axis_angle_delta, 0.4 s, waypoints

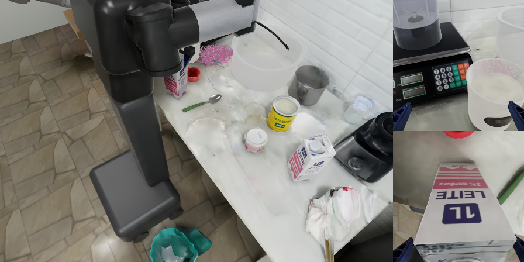R 163 13 184, -10 -4 -99, 35 -94 0, 103. L 243 315 215, 94 -25 -25, -26 -97 1, 103. Camera -211 -710 858, 31 47 -82, 83 -55 0

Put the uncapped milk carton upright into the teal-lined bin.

right position: -0.4 -0.2 -1.9; rotation: -0.48 0.45 0.75 0.6; gripper: 6.1
